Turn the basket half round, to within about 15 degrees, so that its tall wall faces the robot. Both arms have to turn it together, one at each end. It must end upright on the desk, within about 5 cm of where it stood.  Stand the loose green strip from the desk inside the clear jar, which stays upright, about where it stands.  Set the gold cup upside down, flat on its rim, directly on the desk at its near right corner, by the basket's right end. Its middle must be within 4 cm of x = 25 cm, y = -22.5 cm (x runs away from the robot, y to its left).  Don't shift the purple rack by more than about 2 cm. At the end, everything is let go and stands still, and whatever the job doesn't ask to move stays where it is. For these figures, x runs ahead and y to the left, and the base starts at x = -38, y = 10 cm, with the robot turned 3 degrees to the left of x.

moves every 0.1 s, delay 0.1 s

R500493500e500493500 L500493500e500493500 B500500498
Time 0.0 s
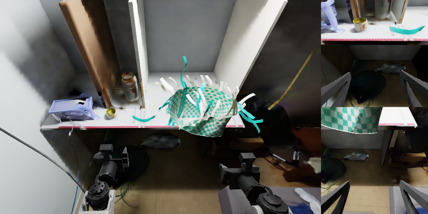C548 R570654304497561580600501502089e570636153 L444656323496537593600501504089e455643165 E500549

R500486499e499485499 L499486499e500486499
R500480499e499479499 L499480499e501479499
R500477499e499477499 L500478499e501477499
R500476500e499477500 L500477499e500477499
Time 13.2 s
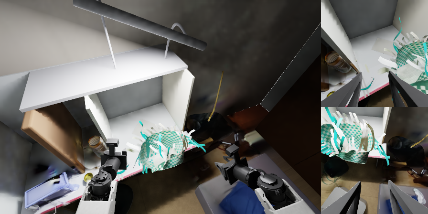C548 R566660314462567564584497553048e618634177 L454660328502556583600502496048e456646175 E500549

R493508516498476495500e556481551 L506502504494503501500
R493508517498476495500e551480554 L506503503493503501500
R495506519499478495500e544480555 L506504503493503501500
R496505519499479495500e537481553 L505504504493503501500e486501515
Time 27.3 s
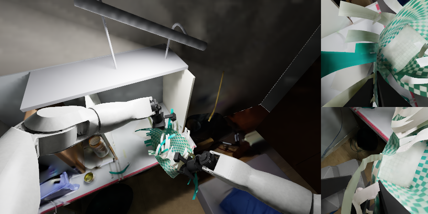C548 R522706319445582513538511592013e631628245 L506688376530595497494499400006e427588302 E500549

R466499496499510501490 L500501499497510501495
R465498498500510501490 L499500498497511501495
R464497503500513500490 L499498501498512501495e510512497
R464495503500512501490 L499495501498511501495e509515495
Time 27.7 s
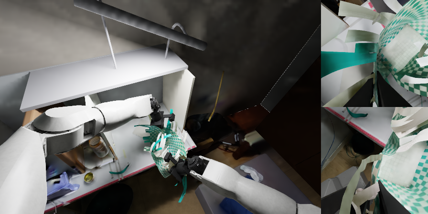C548 R509706319448582522554512584013e619637240 L504688378527596491476498403005e431590302 E500549

R463497501499510501490 L497500498497510500495
R461500501499511501490 L495505493497511500495
R460499503500512500490 L496501496498511501495e508509497
R458496505500512501490e456513495 L494499497498510502495e508511496
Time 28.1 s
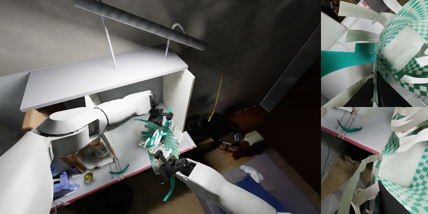C548 R496706321452582531567512573013e604644235 L500688380525596487460499408005e434593302 E500549

R462497505499511500490e459509499 L496501496497510500495
R466496506500509500490 L496503495497508501495
R473496506500507501490 L498499497498506501495
R478498505500506501490 L500501496498505501495e508507497
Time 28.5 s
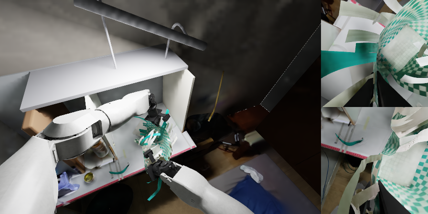C548 R484707322456583536576513563013e590649233 L496689380523596483448497414005e436596301 E500549

R484502505501505500490e484499505 L502504497498504500495e510509496
R486504503500503499490e489498508 L504505495498503500495
R488503502500502500490 L502506494498502501495
R493499503 L503501496
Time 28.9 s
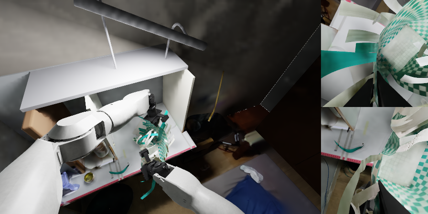C548 R479709323458582538580513559013e585649234 L495691380522596482443497418005e438597301 E500549

R496499502 L505502495
R498502502e505495510 L504504495
R499504502e506495513 L506506495
R501504503 L506506496e509507497
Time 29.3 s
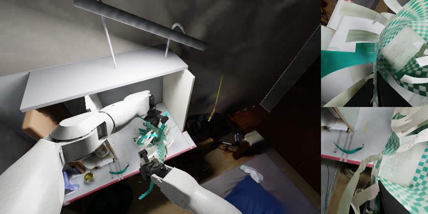C548 R478711324458582539581513558013e584649235 L495693380521596481442497419005e440598301 E500549

R502503504 L508504496e508507497
R501502501 L506503494
L505502494
L505502494
